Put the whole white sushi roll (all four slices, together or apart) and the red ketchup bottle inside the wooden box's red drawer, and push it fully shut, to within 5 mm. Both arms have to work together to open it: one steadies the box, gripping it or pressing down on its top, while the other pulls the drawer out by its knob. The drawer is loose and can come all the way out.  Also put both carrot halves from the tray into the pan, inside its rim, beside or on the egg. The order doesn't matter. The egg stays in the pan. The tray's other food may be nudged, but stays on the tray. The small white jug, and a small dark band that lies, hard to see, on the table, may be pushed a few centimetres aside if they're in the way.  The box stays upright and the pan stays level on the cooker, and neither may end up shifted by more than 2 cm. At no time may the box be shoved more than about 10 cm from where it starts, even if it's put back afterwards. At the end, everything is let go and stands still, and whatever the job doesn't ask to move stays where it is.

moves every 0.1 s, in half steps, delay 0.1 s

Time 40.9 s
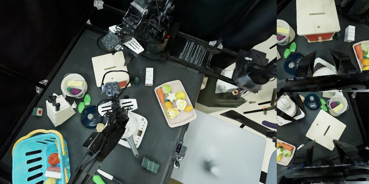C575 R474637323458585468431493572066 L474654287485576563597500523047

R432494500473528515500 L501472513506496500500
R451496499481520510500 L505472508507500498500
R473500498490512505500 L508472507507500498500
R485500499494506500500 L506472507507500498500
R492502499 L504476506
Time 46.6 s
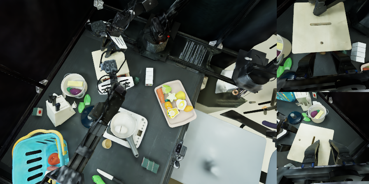C575 R456646335440572466450500587033 L470661310482577562596500528047

R509512504 L499512497497500501463
R509514504 L499512497497500501476
R510512502 L501512498497500501488
R510514502 L501512498497500501488
R509514504 L501510498497500501488
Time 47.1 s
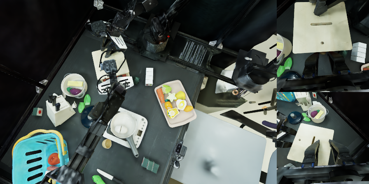C575 R456646335440572466450500587033 L470661310482577561596501528023

R509514504 L505510482
R509514504 L508508467
R510514502 L516508442
R510514502 L522508421
R509514504 L523508410
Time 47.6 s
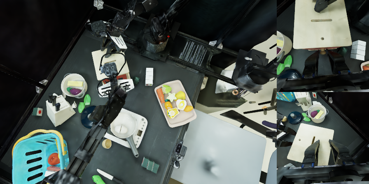C575 R456646335440572466450500587033 L470661306482576562596500529023

R509512504 L525506407
R509512504 L524506409
R510514502 L526504409
R510514502 L523504423
R509512504 L520502437
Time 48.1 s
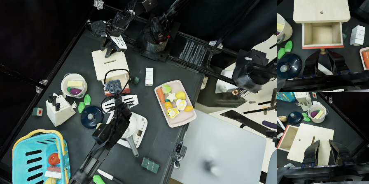C575 R456646335440572466450500587033 L475663287481577560596501529023

R509512504 L510498461
R509512504 L506494479
R510514502 L504494489
R510514502 L502492490
R509514504 L502492490
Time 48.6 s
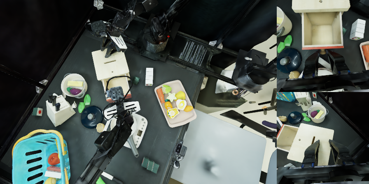C575 R456646335440572466450500587033 L476664284481578560596501529023

R509512504 L504490491
R509514504 L503494493
R510512502 L503494497
R510514502 L503494499
R509514504 L502494501
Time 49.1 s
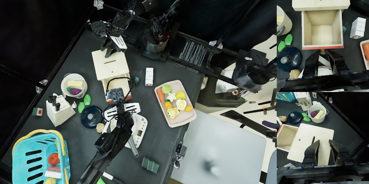C575 R456646335440572466450500587033 L476664282481578560596502529023

R509512504 L502494501
R509514504
R510514502 L499496502
R510514502 L501496503
R509514504
R510514502
R509512504 L499498502501500498520
R509512504 L501498503501500498520
R509514504 L499502502500500500515
